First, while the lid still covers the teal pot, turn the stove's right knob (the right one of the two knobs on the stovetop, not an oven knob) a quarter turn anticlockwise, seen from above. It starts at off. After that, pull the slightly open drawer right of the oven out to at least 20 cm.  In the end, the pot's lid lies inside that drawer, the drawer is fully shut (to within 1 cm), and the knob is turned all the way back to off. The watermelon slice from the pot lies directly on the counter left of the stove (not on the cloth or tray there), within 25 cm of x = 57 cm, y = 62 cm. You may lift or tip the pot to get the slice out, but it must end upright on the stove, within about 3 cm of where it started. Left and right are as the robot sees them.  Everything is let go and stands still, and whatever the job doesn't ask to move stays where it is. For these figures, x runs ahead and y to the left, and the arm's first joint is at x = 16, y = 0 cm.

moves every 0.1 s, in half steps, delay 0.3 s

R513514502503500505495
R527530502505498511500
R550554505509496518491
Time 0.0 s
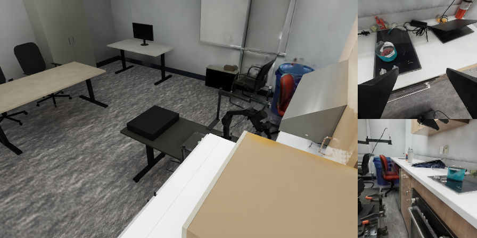C533 R659754568550565442424500435086

R564572505510496524494
R578588509512494530487
R582594511513494532495
R583596513510494531487
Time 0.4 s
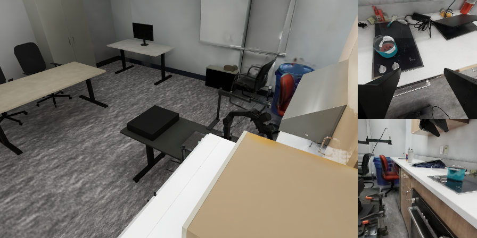C533 R666761569545571446426495433074

R582596515507494531500
R580596516506496529486
R580596516505496527495
R572590517505496523488
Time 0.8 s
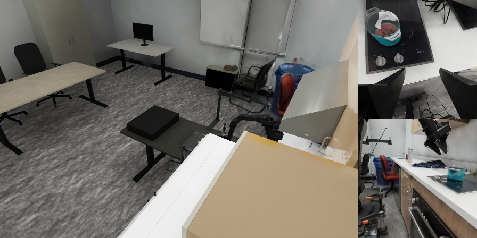C533 R682780572529583453432484429056

R564582517503496520500
R546558514501498513493
R530540507501498509500
R513518502
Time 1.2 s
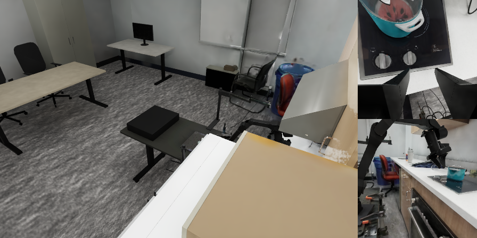C533 R697799576515589457438475426040

R504504500
hold
hold
hold
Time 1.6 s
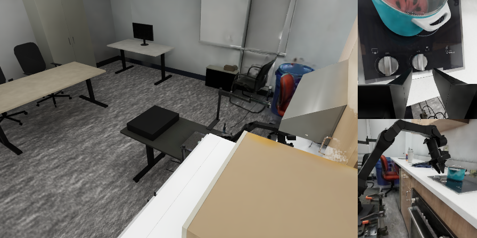C533 R702807578510590458441472425036

hold
R501516490
R505530485
R506538482500500500494
R505532485500500500494
R505526490500500500494
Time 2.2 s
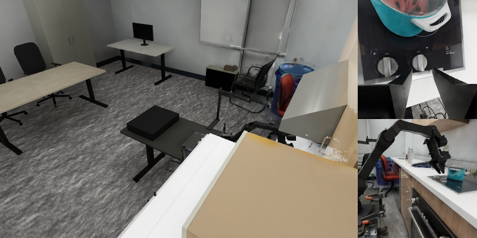C533 R703808577510590458440472425036

R503522489
R501512494500500500469
R501504497500500500473
R501502502500500500487
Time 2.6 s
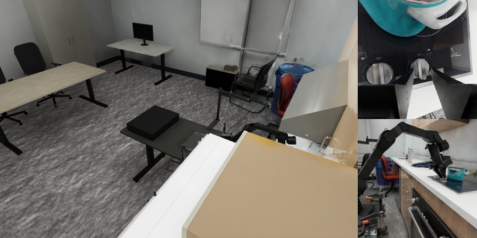C533 R703814574510590457440472425028

R501500502500500500491
R500500500500500500491
R500500500500500500491
R500500500498486501491
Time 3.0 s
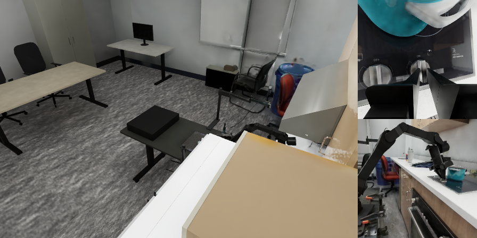C533 R704815573511590458440472425010

R500500500498474501491
R500502500498454501491
R501500502498438501491
R500500500497428502491
R500500500495424503491
R501500502495422503491
